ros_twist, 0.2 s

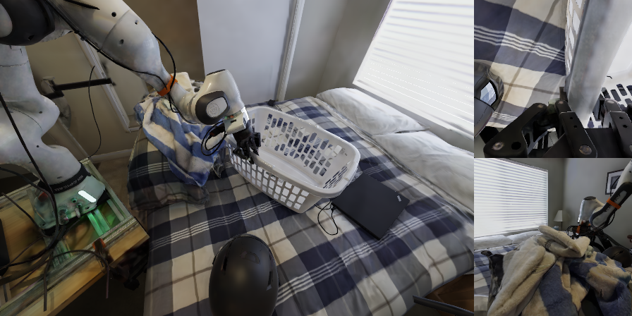R 524 -451 242, 14 -41 -90, 98 -4 17, 31. Camera 94 -728 732, 55 47 -69, 66 -75 1

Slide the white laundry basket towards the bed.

twist: {linear: {x: 0.031, y: -0.005, z: -0.002}, angular: {x: -0.02, y: -0.03, z: 0.05}}
gripper: {position: 0.000}
